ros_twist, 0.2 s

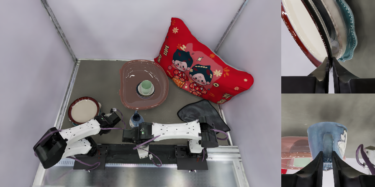R 102 18 145, 29 6 -96, -24 97 -1, 15. L 173 321 71, 57 51 -64, -50 -40 -77, 5. Camera -141 22 977, 50 -1 -87, 1 -100 2

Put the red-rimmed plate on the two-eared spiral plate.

right_twist: {linear: {x: 0.000, y: 0.000, z: 0.000}, angular: {x: 0.00, y: 0.00, z: 0.00}}
right_gripper: {position: 0.000}
left_twist: {linear: {x: 0.001, y: 0.000, z: -0.021}, angular: {x: 0.00, y: 0.00, z: 0.00}}
left_gripper: {position: 0.000}
